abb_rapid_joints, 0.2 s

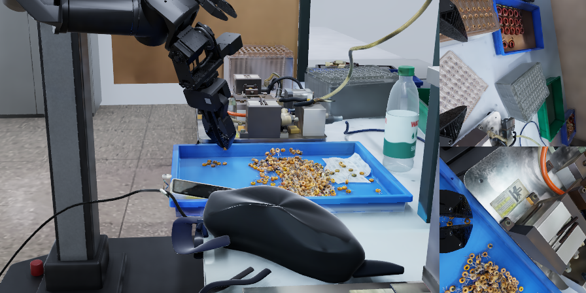R joints 49 -24 -5 -141 24 46 49, 184 -242 44, 30 32 -90, 73 -69 -1, 8. L joints 34 9 60 -140 1 45 -76, 268 446 255, 74 -30 -60, -39 -92 -1, 92. Camera 83 -1485 417, 7 95 -29, 100 -7 0
T_ROB_R: MoveAbsJ [49.4,-23.8,-4.7,-140.9,23.9,46.1,49.4], vmax, fine, tool0;
T_ROB_R: g_MoveTo 7.9;
T_ROB_L: MoveAbsJ [33.7,9.0,59.8,-140.0,0.8,44.9,-75.8], vmax, fine, tool0;
T_ROB_L: g_MoveTo 92.4;

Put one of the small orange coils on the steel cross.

T_ROB_R: MoveAbsJ [49.8,-26.2,-5.5,-143.2,24.1,46.1,51.7], vmax, fine, tool0;
T_ROB_R: g_MoveTo 0.0;
